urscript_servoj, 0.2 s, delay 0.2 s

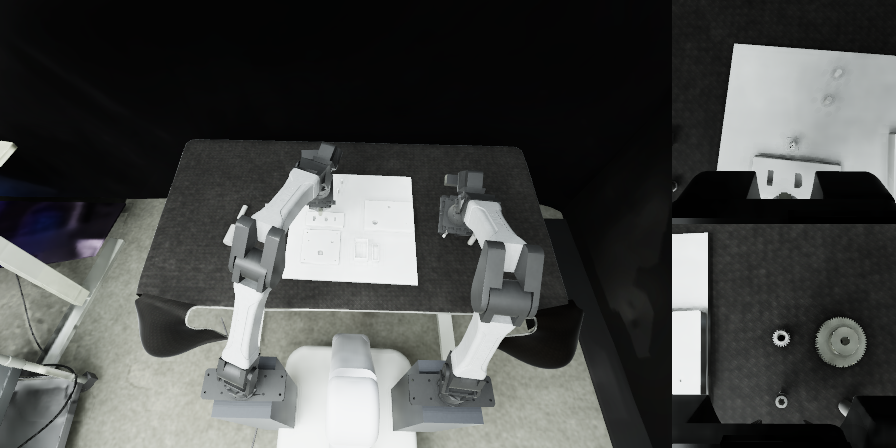R joints -6 109 77 -33 0 0, 411 -289 55, 44 -4 -90, -9 -100 0, 38. L joints -21 129 114 -52 -12 -22, 470 84 78, 43 5 -90, 6 -100 -2, 10. Camera -122 18 969, 52 2 -85, 3 -100 -1
servoj([-0.0999, 1.8939, 1.3478, -0.5695, -0.0041, -0.0019]) # right
rq_move(123) # right
servoj([-0.3752, 2.2561, 1.9963, -0.9058, -0.2097, -0.3895]) # left
rq_move(222) # left

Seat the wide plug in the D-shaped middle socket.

rq_move(124) # right
servoj([-0.3930, 2.3251, 2.0181, -0.8682, -0.1646, -0.3268]) # left
rq_move(255) # left
